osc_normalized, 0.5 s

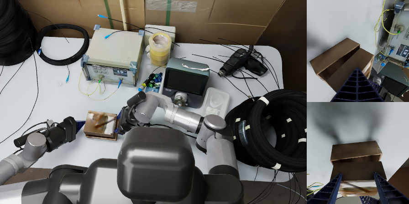R 311 169 93, -6 49 -87, -99 5 10, 64. L 314 326 105, 63 -39 -67, 69 -12 71, 0. Camera 9 -24 1224, 35 2 -93, 6 -100 0

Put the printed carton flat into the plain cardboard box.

[0.015, -0.019, -0.055, -0.044, -0.049, 0.003, -0.23, 0.016, -0.021, -0.079, -0.039, -0.049, 0.014, 1.00]
